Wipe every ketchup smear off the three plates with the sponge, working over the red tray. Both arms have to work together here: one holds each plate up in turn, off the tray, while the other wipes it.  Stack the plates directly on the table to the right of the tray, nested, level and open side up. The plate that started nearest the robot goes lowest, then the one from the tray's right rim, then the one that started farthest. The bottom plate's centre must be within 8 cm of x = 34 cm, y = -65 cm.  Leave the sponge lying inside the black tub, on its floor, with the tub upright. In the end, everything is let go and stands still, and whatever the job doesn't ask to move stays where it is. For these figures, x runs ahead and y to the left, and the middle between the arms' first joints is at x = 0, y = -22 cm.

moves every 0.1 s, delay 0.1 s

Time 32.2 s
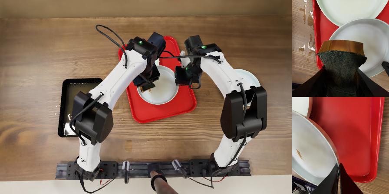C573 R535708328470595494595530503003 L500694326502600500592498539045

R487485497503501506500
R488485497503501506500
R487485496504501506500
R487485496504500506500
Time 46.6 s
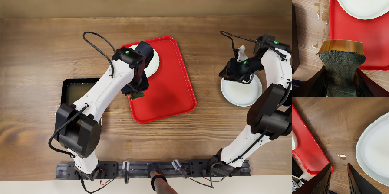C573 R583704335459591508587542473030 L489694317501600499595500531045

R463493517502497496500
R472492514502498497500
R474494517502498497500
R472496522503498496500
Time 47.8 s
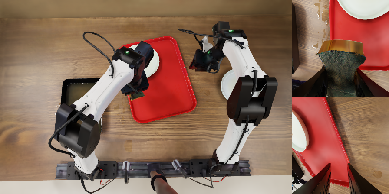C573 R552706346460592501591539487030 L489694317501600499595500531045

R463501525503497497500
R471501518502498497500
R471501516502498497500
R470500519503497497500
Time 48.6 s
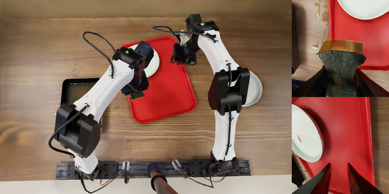C573 R532711356462593498593538497030 L489694317501600499595500531045

R477498515502499498500
R477500512502498497500
R480500510502498497500
R484498508502499498500
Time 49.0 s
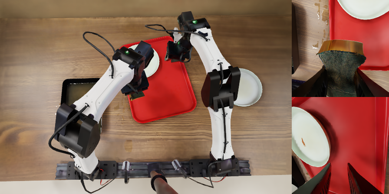C573 R526712360463593497593537500030 L489694317501600499595500531045

R487497508502500498500
R489497507
R488497507502500498500
R488498506
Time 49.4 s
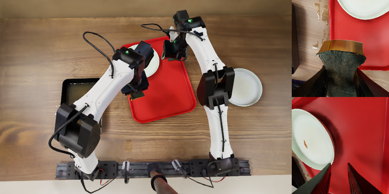C573 R523712362463593497593537501030 L489694317501600499595500531045

R488498506502499498500
R490498504
R493497504502500498500
R495496503502501498500
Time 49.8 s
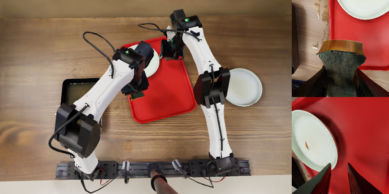C573 R520713363463593496593537503030 L489694317501600499595500531045

R496496503503501498500
R496496502
R496496500
R496496500
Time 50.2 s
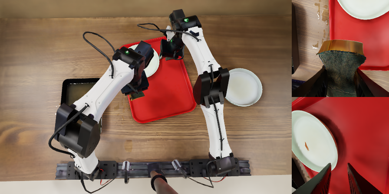C573 R520713363464593497593536502030 L489694317501600499595500531045

R498495501
R500495501
R501495501
R500494501
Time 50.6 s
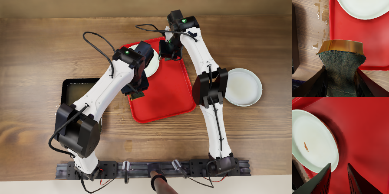C573 R519714363466594497594534502030 L489694317501600499595500531045

R500492501
R500491502
R500492501
R500496501
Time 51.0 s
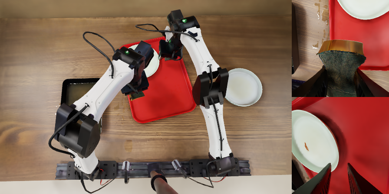C573 R519713363465594498594535502030 L489694317501600499595500531045

hold
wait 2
R498506501499500501500
R495511502
R491520502
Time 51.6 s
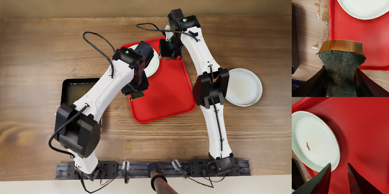C573 R519712363465594499594535503030 L489694317501600499595500531045

R488530501498500502500
R488533496495499501500
R490531492494499500500
R492527494494500501500
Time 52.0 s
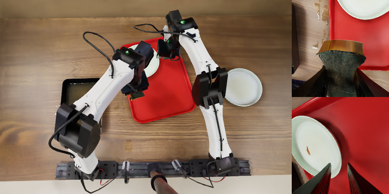C573 R517715365464593502593536504030 L489694317501600499595500531045

R495528494494500500500
R497527493493500500495
R497527493493500500495
R497526493494500500492
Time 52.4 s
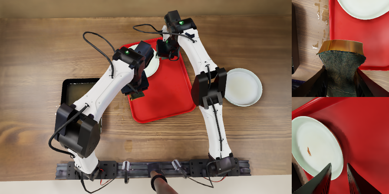C573 R516715365464593502593536504028 L489694317501600499595500531045

R497524493494500500492
R497523493494500500492
R497519493495500500492
R497513495496500501492
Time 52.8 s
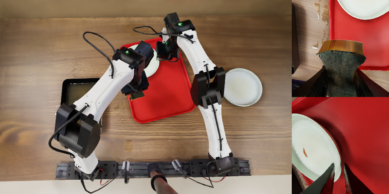C573 R516720364464593499593536503016 L489694317501600499595500531045

R498505498498500501494
R499501500500500501495
R500499501501500500495
R500498501501500500495
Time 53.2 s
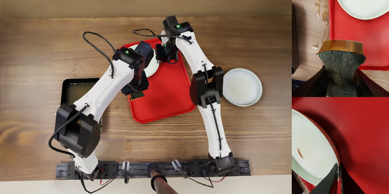C573 R515722363464593496593536502004 L489694317501600499595500531045

R501497501
R501497501
R501497501
R500489501501500500506
R500481501
R500466502502500500500
R499454506506500501500
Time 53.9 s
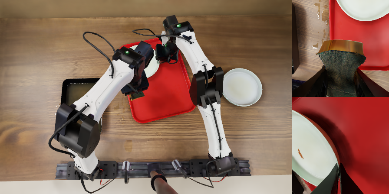C573 R516720362464593495593536501003 L489694317501600499595500531045

R498464507506500502500
R504472492503500500500
R508472479501500500500
R508472478
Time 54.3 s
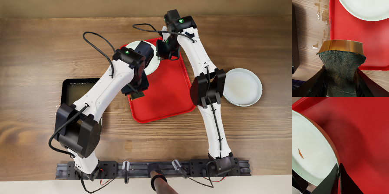C573 R517714359465593493594535500003 L489694317501600499595500531045

R510467477504500501500
R512472473506500501500
R513479469503500500500
R514481468503500500500 L505500501
